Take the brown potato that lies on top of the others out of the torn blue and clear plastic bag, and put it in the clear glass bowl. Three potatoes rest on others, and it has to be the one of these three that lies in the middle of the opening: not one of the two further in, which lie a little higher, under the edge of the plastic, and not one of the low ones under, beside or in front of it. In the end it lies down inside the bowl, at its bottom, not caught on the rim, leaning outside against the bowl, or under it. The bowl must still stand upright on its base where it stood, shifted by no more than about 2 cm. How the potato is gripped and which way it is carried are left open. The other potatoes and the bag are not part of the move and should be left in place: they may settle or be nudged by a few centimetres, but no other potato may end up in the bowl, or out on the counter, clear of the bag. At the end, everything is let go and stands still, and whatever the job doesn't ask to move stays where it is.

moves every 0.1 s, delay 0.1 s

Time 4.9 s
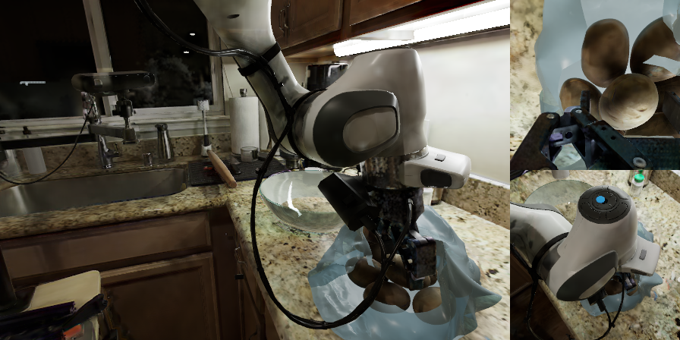C518 R560579341520598500495501600073e456448316

hold
hold
R500499501501499500460
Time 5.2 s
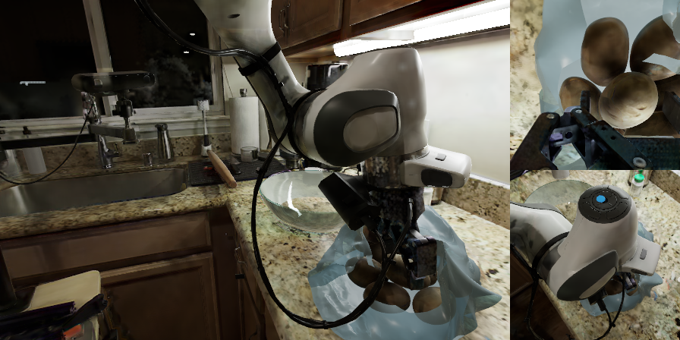C518 R561579341520598500495501600073e456448316

R500499501501499500460
R499500501501499500460
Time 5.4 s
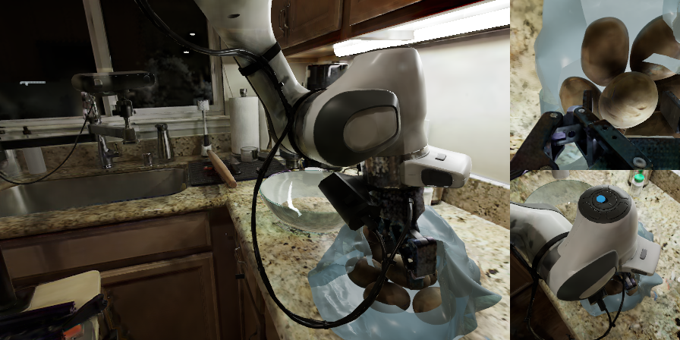C518 R561579341521598500495501600064e456448316

R499500501501499500460
R499500501501500500460
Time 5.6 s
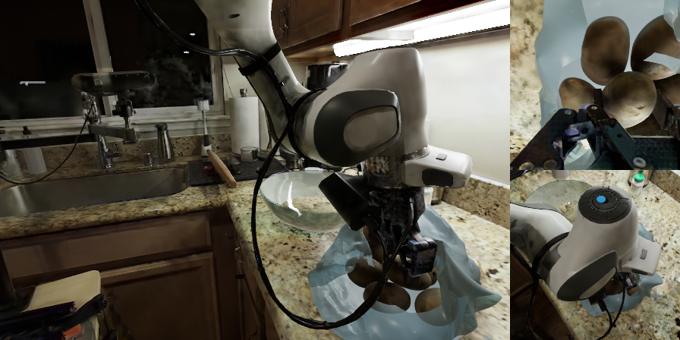C518 R561579341521598500495501600051e456448316

R499500501501500500460
R499500501500500500460
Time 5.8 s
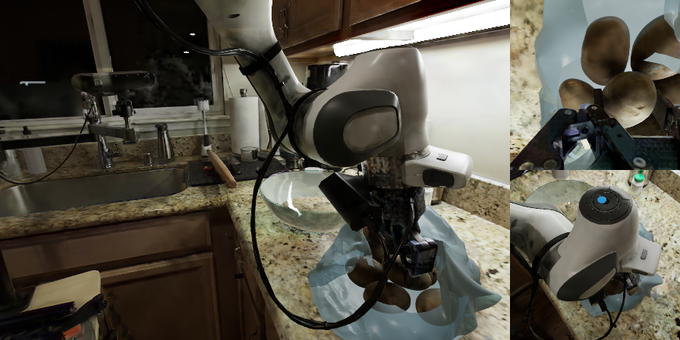C518 R561579341520598500495501600051e456448316

hold
hold
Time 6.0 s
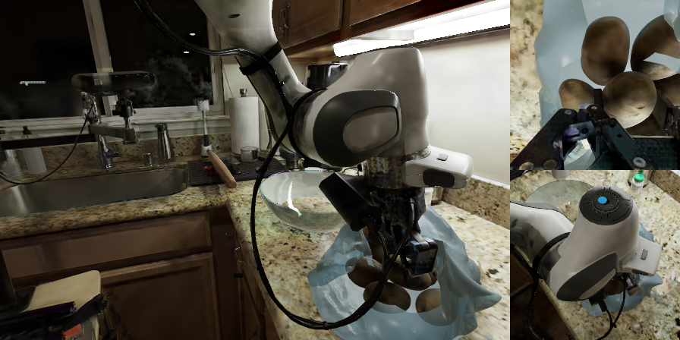C518 R561579341520598501495501600051e456448316

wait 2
R498494501
R497488501
R495476501
R493463500
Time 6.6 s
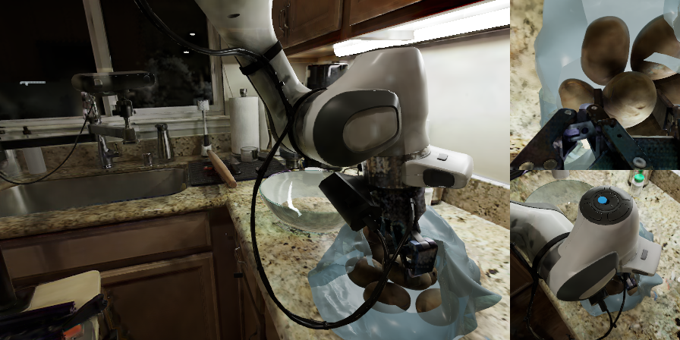C518 R561579341521598501495500600051e456448316

R491450500
R487441499
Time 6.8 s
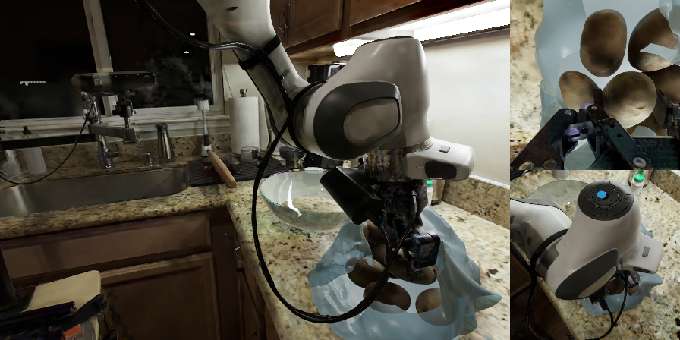C518 R562575342522598501495500600051e454447315

R486443498
R486449497
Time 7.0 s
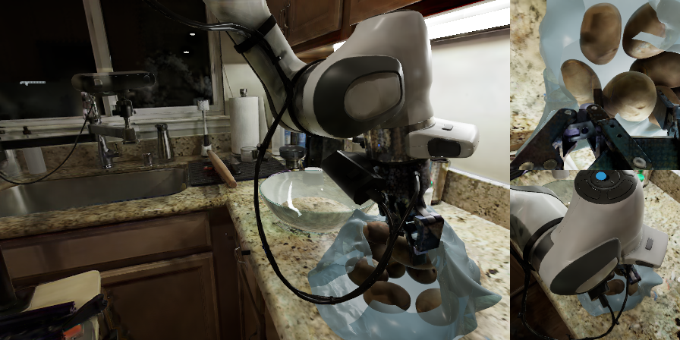C518 R562567342523597502495500600051e450444314

R487467496
R489482496
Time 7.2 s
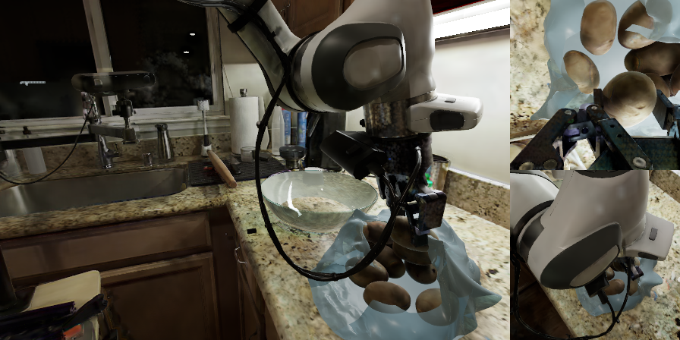C518 R561560342523597502495499600051e446441313

R490493496499500503490
R490499496499500503490
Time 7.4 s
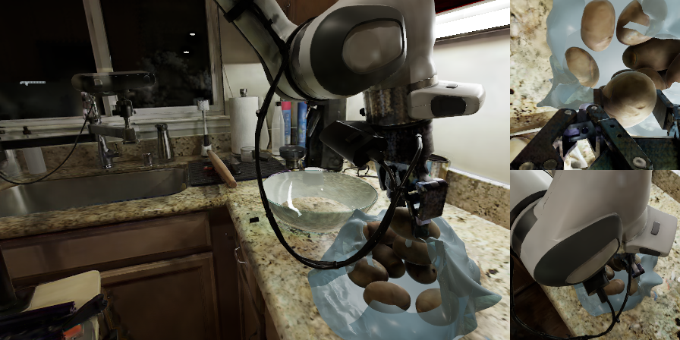C518 R561557342523597502495499600051e445440312

R491499496499500503490
R491499497
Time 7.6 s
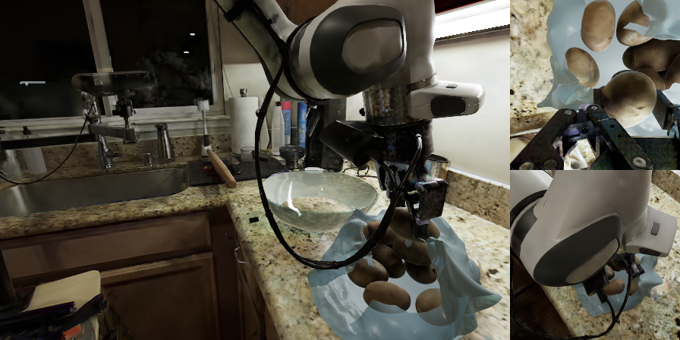C518 R561557342523597502494500600051e445440312

R493497497
R495496498
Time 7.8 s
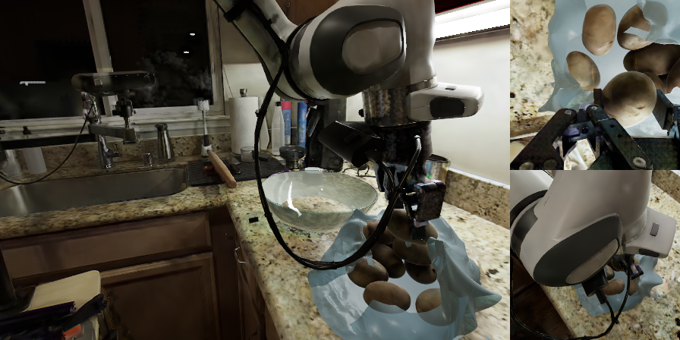C518 R560558342521598501494500600051e445440312

R496496498
R498497499
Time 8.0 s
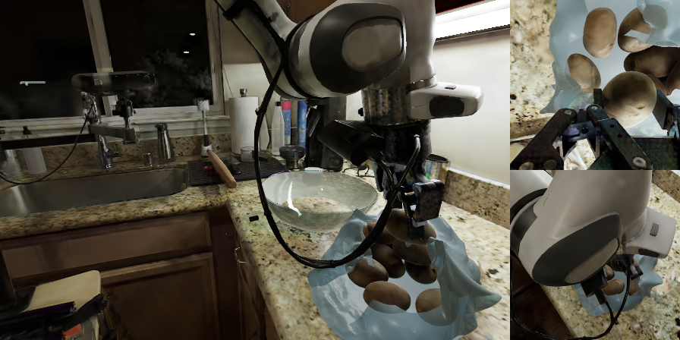C518 R559557341520598501494500600051e444440312

R499499499
hold
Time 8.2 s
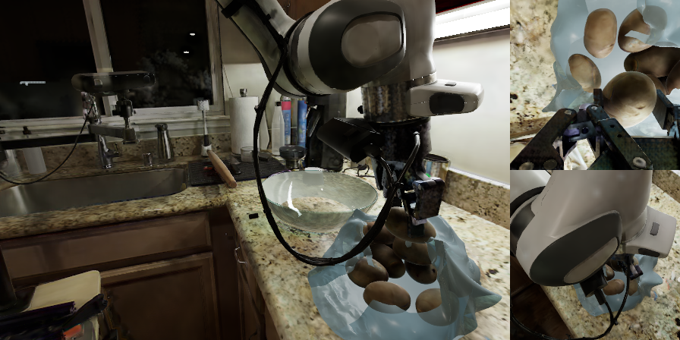C518 R559556341520598501494500600051e444440312

hold
hold
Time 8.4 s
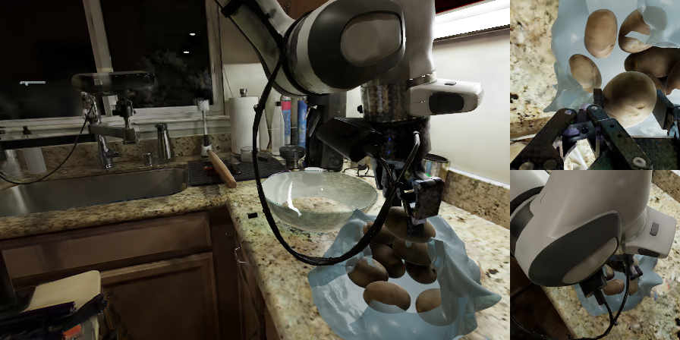C518 R559556341520598501495500600051e443440312

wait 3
R499494506
R498487511
R493476526
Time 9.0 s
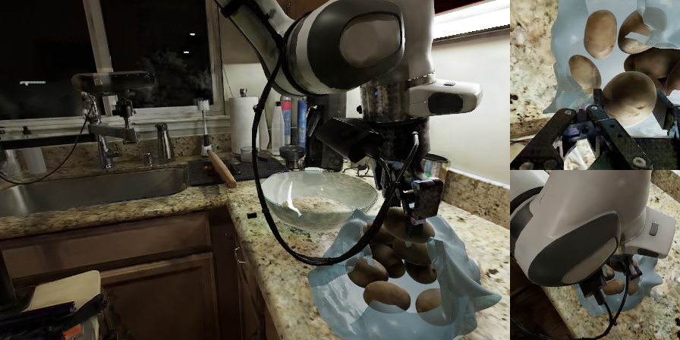C518 R558556342520598501494500600051e443440312

R488468538
R483468554
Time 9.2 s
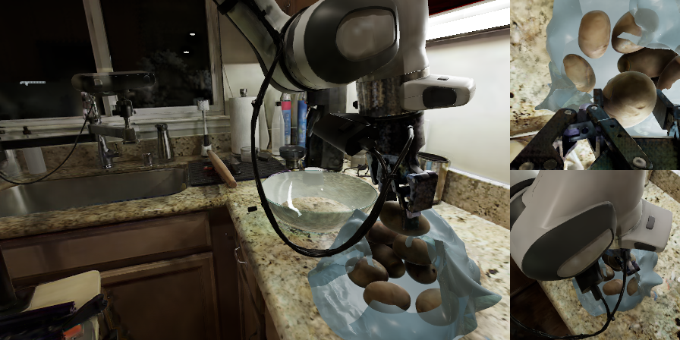C518 R557554345520598502493500600051e442439312

R481471565
R479482571498503499490
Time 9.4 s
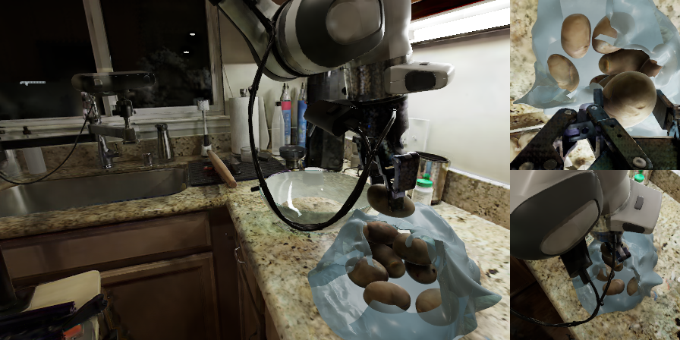C518 R554549353520598503492499600051e439438313

R480490572497503499490
R482497572497503499490
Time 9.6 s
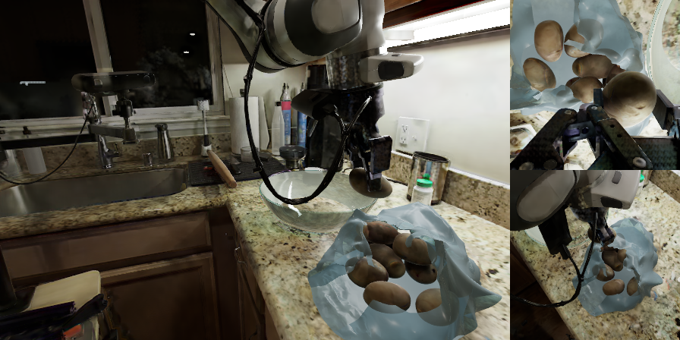C518 R550546364520598504492498600051e437437315

R484500572497503499490
R488510571497504499490
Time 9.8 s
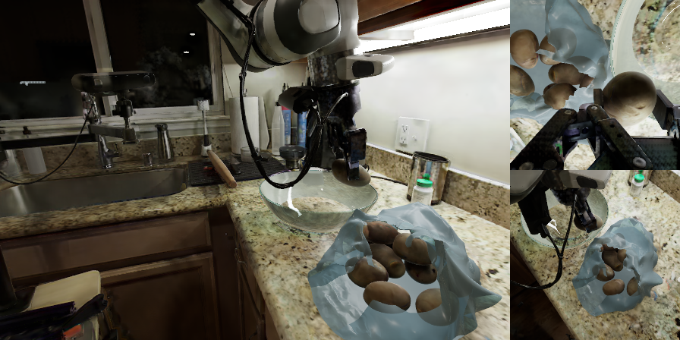C518 R544545376520598503492498600051e436438317

R490519570497504499490
R494537563497504499490
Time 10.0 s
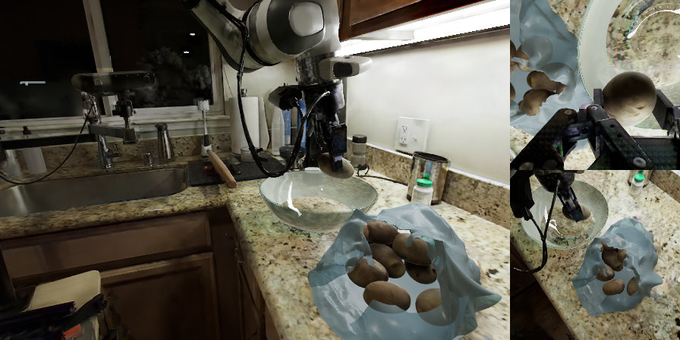C518 R540545386520598503492498600051e436438320

R498552556497503499490
R504564542498503498490
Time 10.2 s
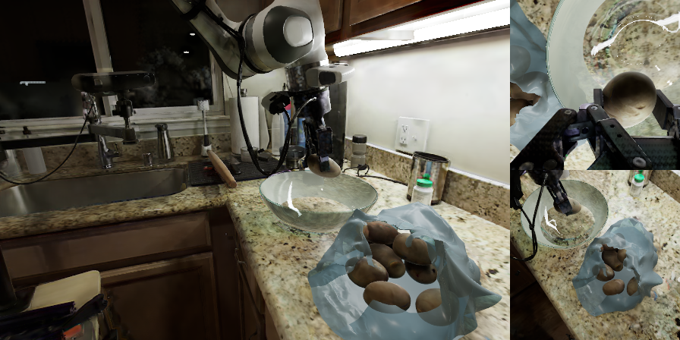C518 R536549395519598502492499600051e438440324

R510570532499503497490
R513567522500503497490
